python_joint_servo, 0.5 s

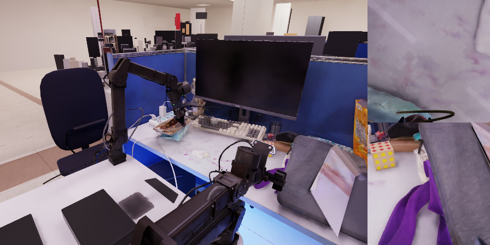R joints 1 5 4 -11 1 1, 244 -293 138, 96 3 -27, 3 -100 0, 88. L joints -10 93 73 -53 8 32, 340 204 116, 21 -24 -95, -71 -70 2, 17. Camera -362 -522 554, 64 66 -39, 72 -70 0
right.servo_j([0.023, 0.087, 0.062, -0.200, 0.026, 0.018])
right.gripper.move(0.088)
left.servo_j([-0.166, 1.615, 1.280, -0.925, 0.142, 0.561])
left.gripper.move(0.017)

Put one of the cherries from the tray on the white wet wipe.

left.servo_j([-0.398, 1.616, 1.255, -0.849, 0.044, 0.271])
left.gripper.move(0.015)
